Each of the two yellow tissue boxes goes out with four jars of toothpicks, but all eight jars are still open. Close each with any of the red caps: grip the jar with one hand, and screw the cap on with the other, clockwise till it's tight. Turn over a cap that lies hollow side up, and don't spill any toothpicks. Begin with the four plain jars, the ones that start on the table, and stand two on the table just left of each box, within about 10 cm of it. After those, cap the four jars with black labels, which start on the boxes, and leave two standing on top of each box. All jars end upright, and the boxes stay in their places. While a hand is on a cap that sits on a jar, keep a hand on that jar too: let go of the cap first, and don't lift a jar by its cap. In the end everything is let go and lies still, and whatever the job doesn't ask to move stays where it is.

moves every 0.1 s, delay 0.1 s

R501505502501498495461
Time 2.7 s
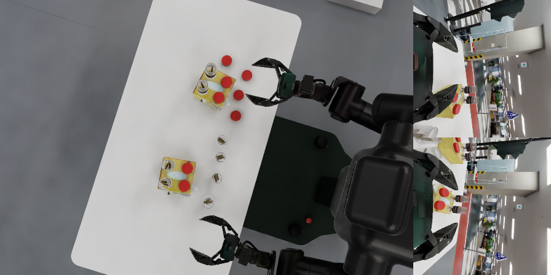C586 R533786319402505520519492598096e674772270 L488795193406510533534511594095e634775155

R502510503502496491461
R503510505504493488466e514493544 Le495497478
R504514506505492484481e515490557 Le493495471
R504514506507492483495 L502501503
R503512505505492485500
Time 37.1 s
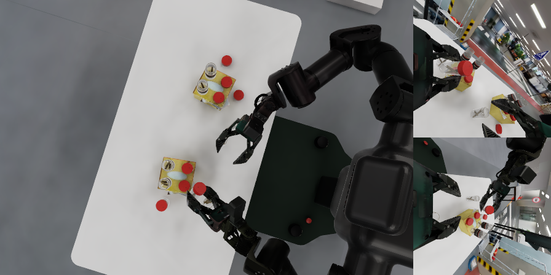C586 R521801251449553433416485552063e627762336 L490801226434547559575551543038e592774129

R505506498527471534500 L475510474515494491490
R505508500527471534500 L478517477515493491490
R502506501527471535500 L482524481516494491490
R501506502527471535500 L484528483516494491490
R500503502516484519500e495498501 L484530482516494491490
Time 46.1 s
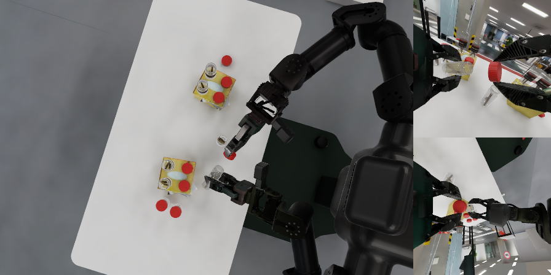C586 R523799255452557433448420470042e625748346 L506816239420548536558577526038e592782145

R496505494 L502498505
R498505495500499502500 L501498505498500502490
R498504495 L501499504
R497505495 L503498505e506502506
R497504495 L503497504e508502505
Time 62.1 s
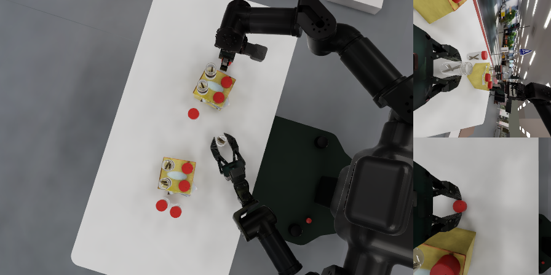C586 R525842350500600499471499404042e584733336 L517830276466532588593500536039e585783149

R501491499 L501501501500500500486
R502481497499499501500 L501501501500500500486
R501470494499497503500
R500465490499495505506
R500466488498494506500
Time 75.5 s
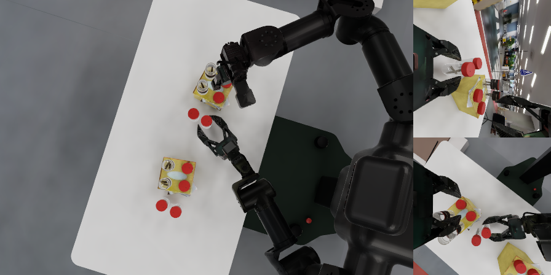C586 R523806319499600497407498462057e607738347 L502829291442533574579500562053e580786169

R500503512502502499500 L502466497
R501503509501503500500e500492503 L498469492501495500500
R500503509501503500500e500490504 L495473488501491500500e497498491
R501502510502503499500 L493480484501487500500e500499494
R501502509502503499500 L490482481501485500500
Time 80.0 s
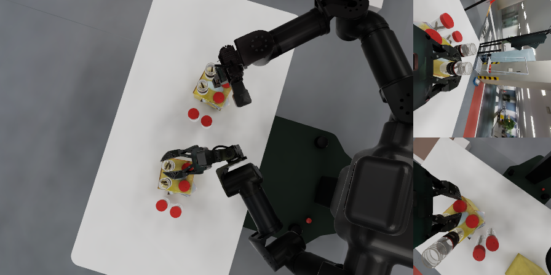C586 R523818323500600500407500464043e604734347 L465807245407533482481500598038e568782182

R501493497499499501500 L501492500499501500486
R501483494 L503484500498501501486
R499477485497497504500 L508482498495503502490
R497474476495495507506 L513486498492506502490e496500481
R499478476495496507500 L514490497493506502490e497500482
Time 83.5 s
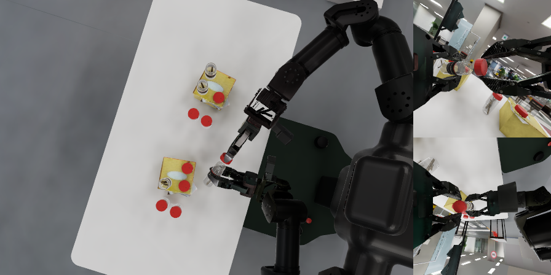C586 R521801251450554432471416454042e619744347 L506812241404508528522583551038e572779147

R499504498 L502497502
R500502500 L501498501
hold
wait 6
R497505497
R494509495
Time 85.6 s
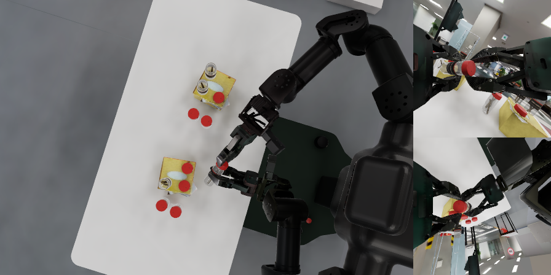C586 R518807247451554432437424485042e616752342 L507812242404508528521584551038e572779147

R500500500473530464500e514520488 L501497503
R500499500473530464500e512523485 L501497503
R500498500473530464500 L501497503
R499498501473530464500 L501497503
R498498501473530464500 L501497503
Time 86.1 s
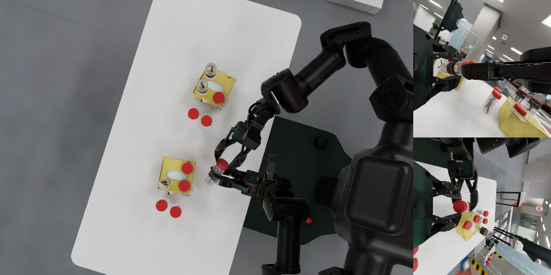C586 R518807246451555432416492554042e621762335 L507812242404508528522584550038e572779148

R498498501473530464500 L501497502
R497498502485517480500e502524471
R497498503496505496500e502510487
R498499502
R499500502
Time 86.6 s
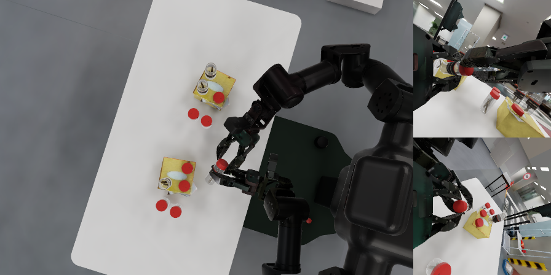C586 R518807246451554432443539572042e622772324 L508811243404507528522583551038e573780148

R499500502
R498500502
R499500501
R499499501
hold
R499500501491510488500
R499499500482519475500
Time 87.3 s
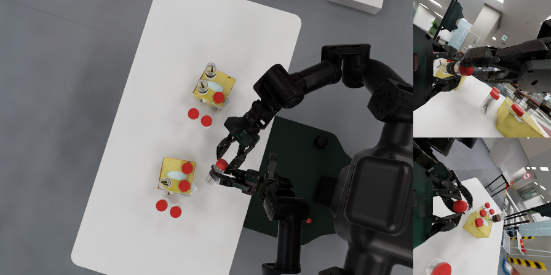C586 R518807246450554432447543573042e623774322 L508811243404507528522583551038e573780148

R498499501479523472500
R498499502479524472500
R498500501487514484500e502507483
R498501501495504496500e502499503
hold
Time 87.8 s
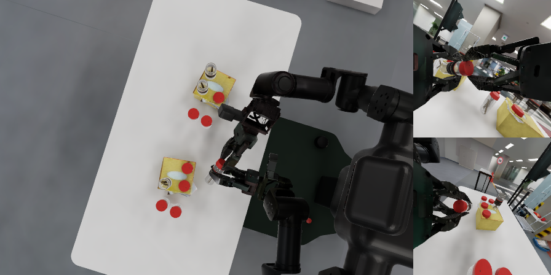C586 R518807246450554432493575565042e622782305 L507811243404507528521583551038e572780148

hold
hold
R500501501492510488500
R500500501483519476500
R499501501478523471500e516505486
R499501500479523472500e519504490
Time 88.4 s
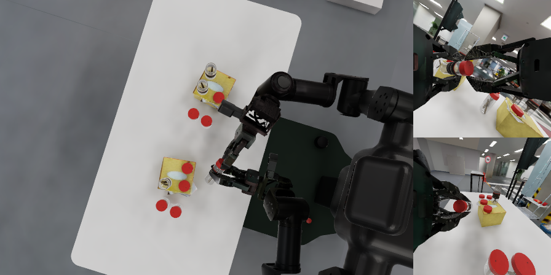C586 R518806246451554432522583550042e624784301 L507810243404507528521583551038e572780148

R501502500489513484500
R501501501497503496500
hold
hold
hold
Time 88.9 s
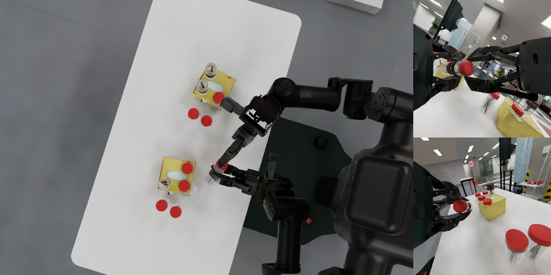C586 R518807246451554432545583533042e629785298 L508811243404508528522583551038e573780148

hold
R499499501491510488500
R499499501483520476500
R499500501480524472500e516504476
R501499498479523472500e514502480
R503498495488511485500
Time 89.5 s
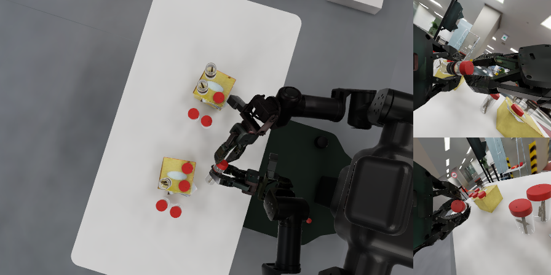C586 R517807247450555433576565497042e633786291 L508811243404507528522583551038e573780148

R502497494496502498500
R501497495
R502498495
R501497495
R501497495
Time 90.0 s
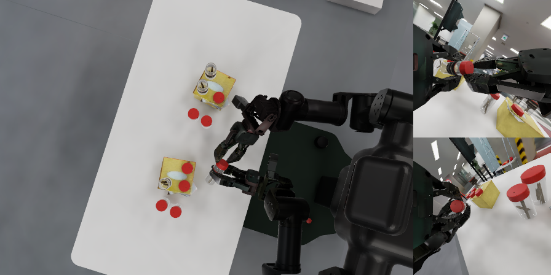C586 R517807248450555433580559488041e634786288 L508811243404507528521583551038e573780148

R501498496
R501498496
R501498496
R501498497
R501499497
R501499497
R501499497
R501499497
R501499497
R501499497
R501499497
R501498497500499500522
R501498498500499500522
R501499501500500500517e502497520
R501500505500501499507e503496528
R507494513
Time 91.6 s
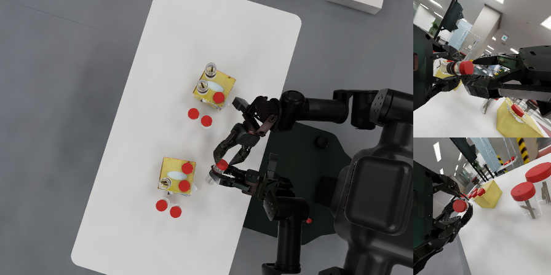C586 R518806246450554432580558488062e635786292 L507811243404507528521583551038e573780148

R511486518
R506492516513488516500e503489540
R501499508524475532500e490483556
R500505507529471536500
R498504505528472536500
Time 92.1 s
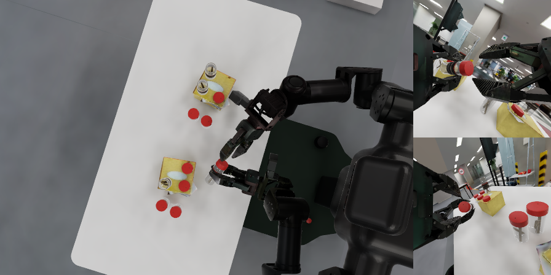C586 R522802250450553431557580521062e635781309 L507811243404507528521583551038e573780148

R497503506528472535500
R497501506527472535500
R496499505527472536500
R496497504525474534500
R498496502516483522500
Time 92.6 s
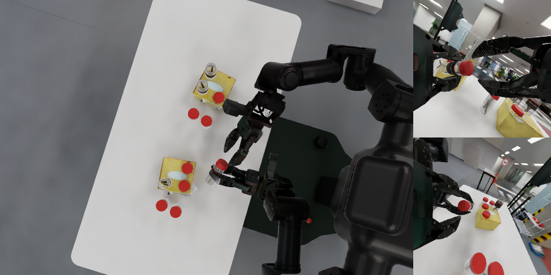C586 R521804251451554432476567570062e625773323 L507811243404507528521583551038e572780148

R500497501516483522500 L495502496
R499499501513487517500 L495502496
R501497500517482522500 L492502492501499500490
R498498501524474533500 L485492494507496498490
R503499499528470537500 L477483494511493496490
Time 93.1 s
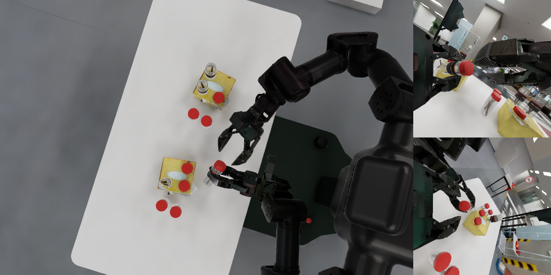C586 R520803251449554433432523570062e625766332 L505811241404507527521582553038e572779147

R504502505519479520494 L476473499514492496490
R503504513511489502494e491489508 L478469502515492496490
R495499515507495500495e491495503 L485478501511495498490
R493497520509494500500 L484478501511494498490
R494499528513490499500 L480477502514492495490e509508517
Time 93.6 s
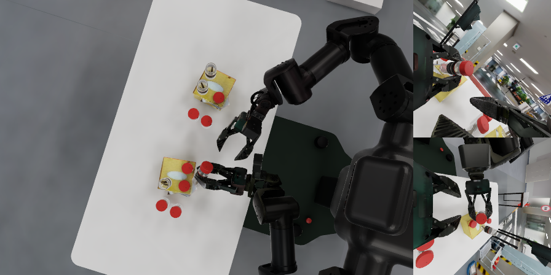C586 R522804255458561433412491547057e622757340 L494800241402509518519567572038e573780150

R492498522509494501500 L485480502510495498490e508506513
R493499521509494500500 L486493500510494498490
R496502527513490498500 L482499503514492495490
R490499534516489499500 L477501504516491495490
R492500533515489499500 L476505504516490495490
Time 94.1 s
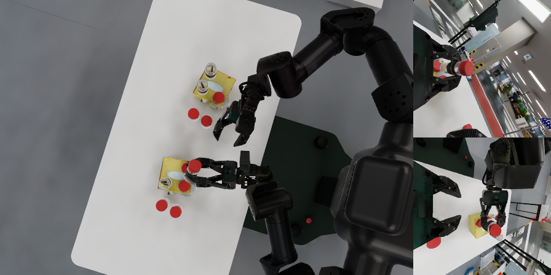C586 R521805267471576441405486528057e614750343 L485794243401513508514547587038e576783159

R493499532515489499500 L477509504515490495490
R493500533515489499500 L477508505516491495490
R493500532515488499500 L476508504516491495490e492499522
R493500532515488498500 L476507504516490495490e488497522
R493500531515488498500 L477506505514491496490
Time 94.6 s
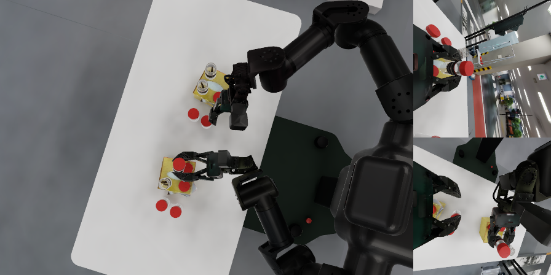C586 R520806283486590459401485502057e606742345 L474799246403522497501519598038e576785171

R493500532515489499500 L478508506514492496490
R494500532515489499500 L484514503510494497490
R494500532515488498500 L490517501506496498490e487495504
R493499531515488498500 L496515500503498498490e484495496
R493499532515489498500 L498508500
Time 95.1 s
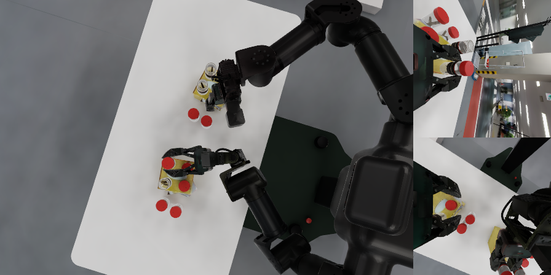C586 R518807298497599483403493477057e599736344 L466805248405529491491500600038e572783179

R494499527512491499500 L500503501
R495499522510493499500
R497499513506496499500 L501500500500500501517e490497494
R497499504 L502500500500500501517e488496493
R498498503 L509496501499501500514
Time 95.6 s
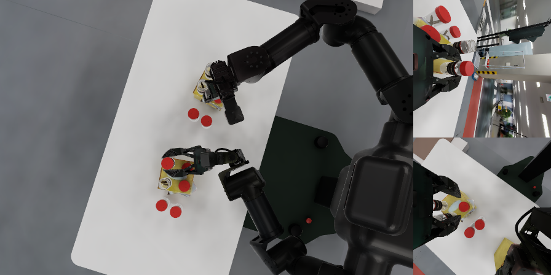C586 R517807308501600499407501464057e594734343 L466807248405529491490500600043e569782178

R498498503 L518493502500500500506
R498498503 L525490501500502500500
R498498502 L530491499500503500500
R499498502e500492502 L526494490500509499500
R499499501e500491503 L522498483500515499500
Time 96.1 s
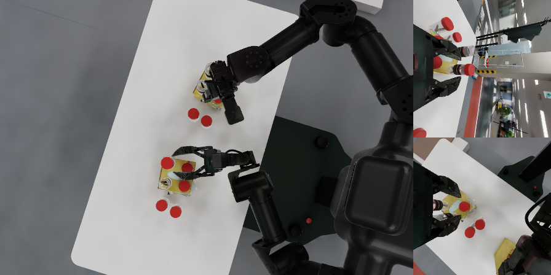C586 R516807308501600500407501463057e594733343 L476802248404529495495500600053e571782170

L517499474500517499500
L518499474500518499500
L515498472500518499500
L515499474500518498500
L504499476500518499500e501467447
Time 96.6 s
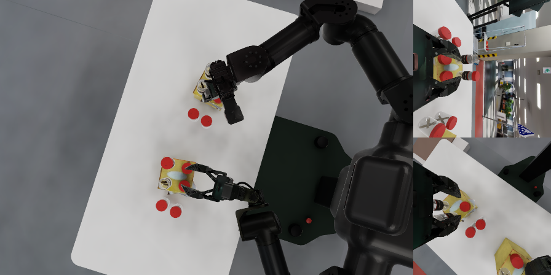C586 R516807308500600500407501463057e594732343 L484802236409530527528501596053e572775139

L494500480500518499500e498465456
L485500482499514499500
Re500493502 L483498486499510500500
Re500493502 L485499490500507500500
R500499502 L487499492500506499500
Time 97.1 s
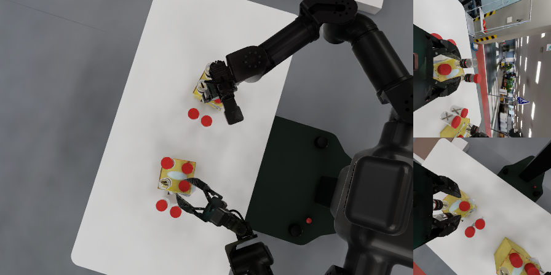C586 R516807308500600500407500463057e593730344 L481802229420532552555501584053e570760121

L491500493500503499500
L491498494500502500500
L493500496500504500500
L491499494500503500500
L491500493500503500500
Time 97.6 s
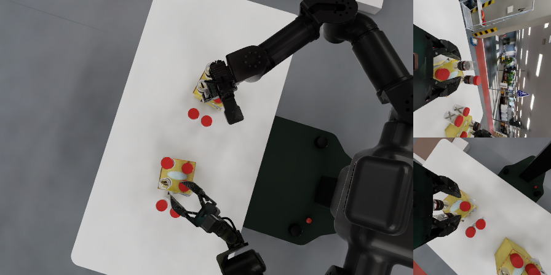C586 R516807308500600500407501463057e593730344 L477802228426532559562500578053e568756118

L492499494501504500500
L493499495
L496499496
L499499498
L499500498
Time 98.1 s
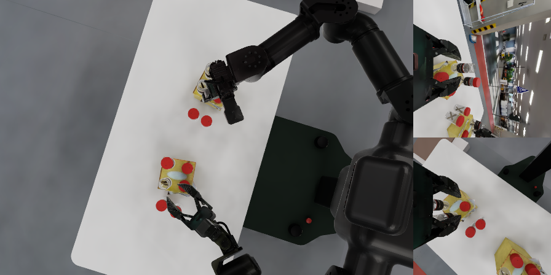C586 R516807308500600500407500463057e593730344 L475801226428532562566500575053e567754117

L499499499
L499499498
hold
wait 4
R500511500 L491505508
R500521500 L482509517
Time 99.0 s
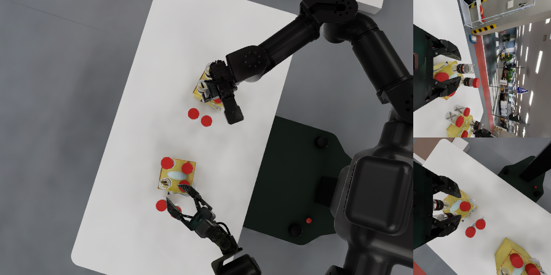C586 R516807308500600500407500464057e593730344 L474802226428532562565500576053e566755118

R502527500 L479511520
R502526500 L479511518
R502519500 L485509512
R502512500 L490505508
R500506499500500500481 L495503504499500500470
